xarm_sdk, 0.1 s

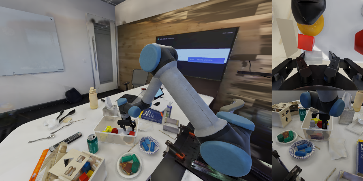R 572 42 27, -9 -18 -98, 83 53 -17, 64. Camera 75 534 645, 62 -71 -34, -74 -67 3
arm.set_servo_cartesian([572.4, 42.1, 26.7, -170.3, 5.8, 123.2])
arm.set_gripper_position(641)

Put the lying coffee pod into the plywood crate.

arm.set_servo_cartesian([574.4, 42.5, 26.6, -172.2, 6.0, 123.0])
